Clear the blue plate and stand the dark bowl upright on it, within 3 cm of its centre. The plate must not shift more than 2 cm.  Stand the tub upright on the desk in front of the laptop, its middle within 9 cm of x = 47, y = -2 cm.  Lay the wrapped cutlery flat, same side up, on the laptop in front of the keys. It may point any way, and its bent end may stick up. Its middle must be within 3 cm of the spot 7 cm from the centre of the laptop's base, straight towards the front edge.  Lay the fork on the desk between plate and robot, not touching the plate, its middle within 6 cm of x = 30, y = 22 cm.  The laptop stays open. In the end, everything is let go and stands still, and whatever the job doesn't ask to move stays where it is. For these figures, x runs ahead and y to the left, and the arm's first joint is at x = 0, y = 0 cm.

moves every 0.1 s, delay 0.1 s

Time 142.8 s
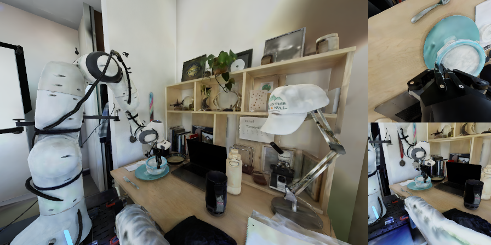C507 R454607450496598518461482590013e412462371

R499501496499500500487
R499501496499500500487
R499500496
R499500497
R499500497
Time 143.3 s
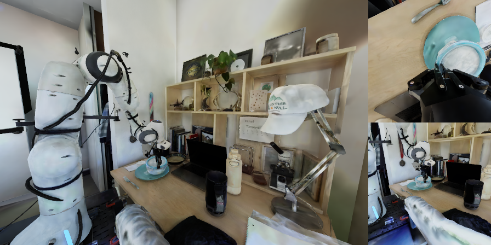C507 R454607450496598518461482590012e411462370

R499500497
R500491496
R500482496
R501472496
R502461498
R503462502
R503468504
R502477505
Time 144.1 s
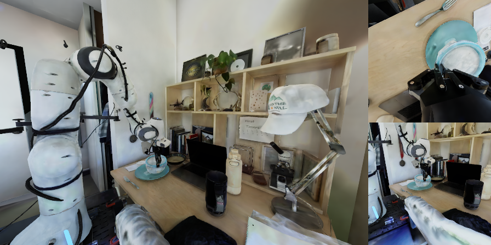C507 R454602447495598517460483590012e408460366

R502484505
R502487505
R503489506
R503491506
R502494505
